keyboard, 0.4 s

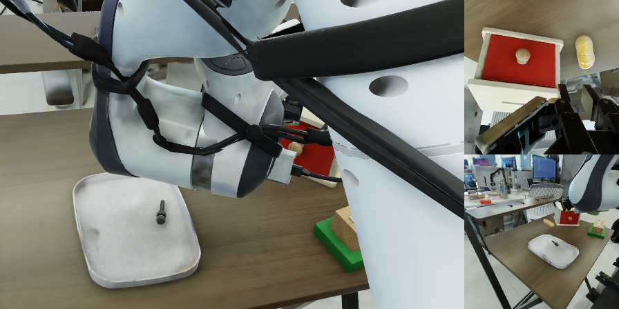R 112 550 770, 19 71 68, -97 3 24, 22. Camera 690, 9 63 77, 99 -15 0

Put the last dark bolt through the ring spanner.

> a33 f14 s31 k2 q4 x1
